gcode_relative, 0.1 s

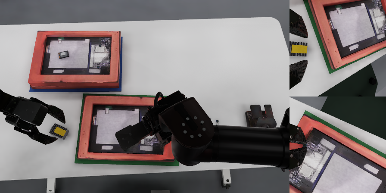R 362 -66 58, 0 0 -100, 88 48 0, 7. L 383 247 65, -9 -43 -90, -93 36 -8, 50. Camera 161 -5 859, 39 -2 -92, -1 -100 2

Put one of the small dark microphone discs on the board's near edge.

T1 G91 G1 X0.3 Y4.5 Z-1.0 A-0.1 B0.0 C-0.2 S0.0
T2 G91 G1 X6.5 Y17.7 Z-8.0 A-0.3 B1.5 C-2.0 S51.8
